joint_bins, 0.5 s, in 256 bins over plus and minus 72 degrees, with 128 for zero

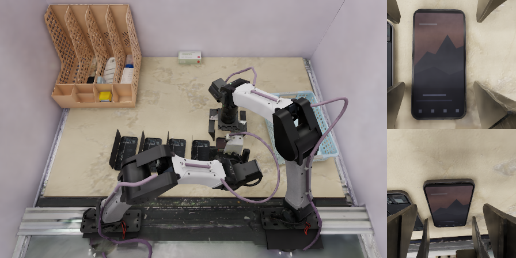R joints 30 120 91 -62 2 35, 302 -107 39, -1 -4 -100, -8 -100 4, 88. L joints -76 122 78 -23 -50 -60, 213 -100 22, 79 -6 -61, -9 -100 -1, 88. Camera -111 33 859, 48 -1 -88, -2 -100 1

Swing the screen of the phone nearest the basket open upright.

128 128 127 130 128 129 255 128 133 127 122 135 126 255
